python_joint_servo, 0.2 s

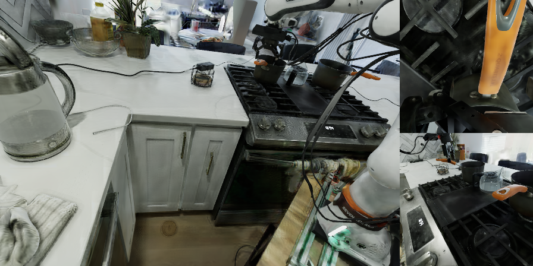R joints -27 21 -1 -83 -9 109 59, 599 -357 184, -1 -17 -99, 100 9 -2, 84. Camera 207 629 476, 45 -63 -63, -73 -67 15
arm.servo_j([-0.476, 0.374, -0.016, -1.444, -0.151, 1.909, 1.027])
arm.gripper.move(0.084)

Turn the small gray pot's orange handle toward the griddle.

arm.servo_j([-0.485, 0.364, -0.016, -1.505, -0.140, 1.981, 1.024])
